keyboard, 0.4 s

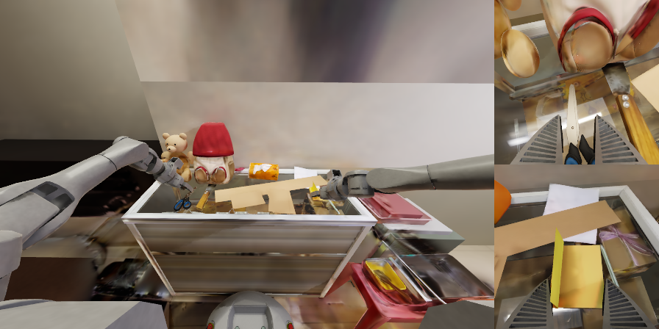R 405 542 594, 10 76 64, 99 0 -15, 79. L -344 538 646, 16 86 48, 95 0 -31, 48. Base. Camera 596, 0 50 87, 100 -1 0

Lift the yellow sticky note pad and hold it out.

R> a57 r33 w3 i4 q16 l6 x6 L> d42 r35 s13 i5 e10 j2 z15
